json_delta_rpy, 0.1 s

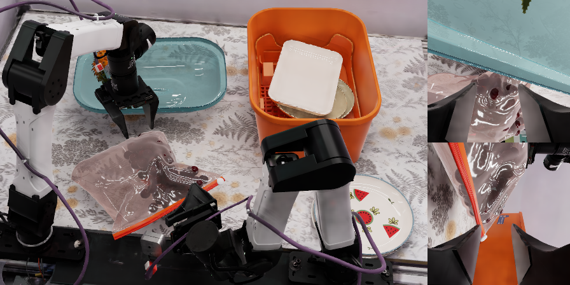R 90 -1 97, 78 60 -16, 13 9 99, 42. L 288 153 69, -5 -3 -100, 60 -80 -1, 54. Camera -694 -139 1145, 66 8 -74, 12 -99 0

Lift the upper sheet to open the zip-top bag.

{"right": {"position": {"x": 2.7, "y": 2.9, "z": 0.7}, "rotation": {"roll": 0.0, "pitch": -0.1, "yaw": 0.1}, "grip": 0.48}, "left": {"grip": 0.60}}
